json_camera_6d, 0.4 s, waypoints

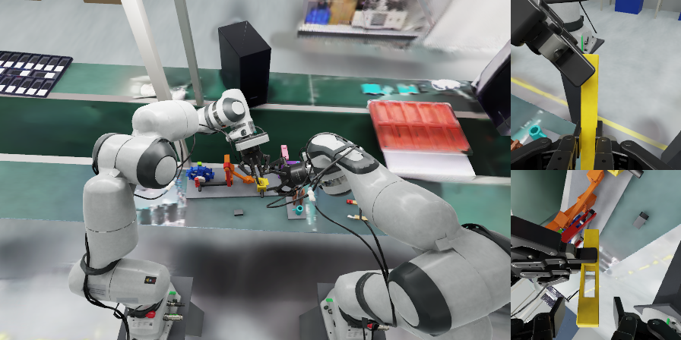R 41 42 1017, -81 22 54, 31 95 8, 57. L 19 40 1081, 31 95 8, -92 32 -21, 17. Camera 1185, 2 -53 -85
{"right": {"position": [0.041, 0.042, 1.017], "rotation": [0.492, -0.229, 0.840, 0.308, 0.948, 0.079], "gripper": 0.057}, "left": {"position": [0.019, 0.040, 1.081], "rotation": [0.223, 0.012, -0.975, -0.924, 0.322, -0.207], "gripper": 0.017}}

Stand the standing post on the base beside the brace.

{"right": {"position": [0.041, 0.042, 1.018], "rotation": [0.492, -0.228, 0.840, 0.307, 0.948, 0.077], "gripper": 0.000}, "left": {"position": [0.019, 0.040, 1.081], "rotation": [0.223, 0.012, -0.975, -0.924, 0.322, -0.207], "gripper": 0.000}}
